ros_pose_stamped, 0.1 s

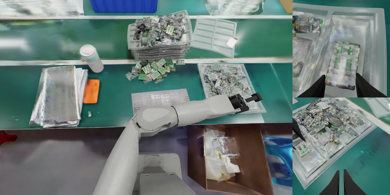R 517 -746 179, 54 62 -57, 76 -65 0, 6. L 490 -532 35, 15 -74 -65, -98 -21 2, 41. Camera 294 72 715, 35 -3 -94, -3 -100 2
right_pose: {position: {x: 0.5171, y: -0.7457, z: 0.1793}, orientation: {x: -0.806, y: -0.368, z: -0.421, w: 0.193}}
right_gripper: {position: 0.0063}
left_pose: {position: {x: 0.4901, y: -0.5322, z: 0.0352}, orientation: {x: 0.709, y: -0.568, z: 0.320, w: 0.267}}
left_gripper: {position: 0.0414}

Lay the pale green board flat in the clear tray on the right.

right_pose: {position: {x: 0.5171, y: -0.7457, z: 0.1793}, orientation: {x: -0.806, y: -0.368, z: -0.421, w: 0.192}}
right_gripper: {position: 0.0073}
left_pose: {position: {x: 0.4881, y: -0.5325, z: 0.0262}, orientation: {x: 0.712, y: -0.567, z: 0.316, w: 0.269}}
left_gripper: {position: 0.0299}
